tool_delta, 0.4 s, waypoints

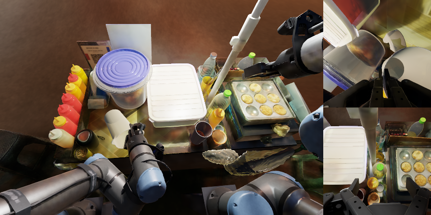R 324 345 329, -3 88 48, 100 -1 10, 88. L -109 594 248, -33 54 77, -52 58 -63, 6. Camera 758, 3 86 51, 100 -4 0

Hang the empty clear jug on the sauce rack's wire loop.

L418468467466544493494
